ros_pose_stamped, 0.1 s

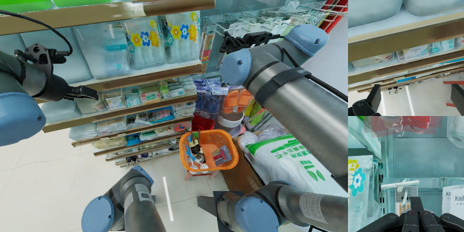R 632 -218 1386, 96 25 13, 25 -97 -1, 1. L 373 349 1286, 48 2 -87, 3 -100 -1, 88. Camera 69 0 1617, 55 2 -83, 1 -100 -2
right_pose: {position: {x: 0.6323, y: -0.2181, z: 1.3859}, orientation: {x: -0.653, y: -0.081, z: -0.746, w: 0.099}}
right_gripper: {position: 0.0007}
left_pose: {position: {x: 0.3725, y: 0.3489, z: 1.2855}, orientation: {x: -0.968, y: -0.012, z: -0.250, w: 0.009}}
left_gripper: {position: 0.0876}

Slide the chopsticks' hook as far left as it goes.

right_pose: {position: {x: 0.6279, y: -0.1968, z: 1.3868}, orientation: {x: -0.652, y: -0.083, z: -0.747, w: 0.101}}
right_gripper: {position: 0.0005}
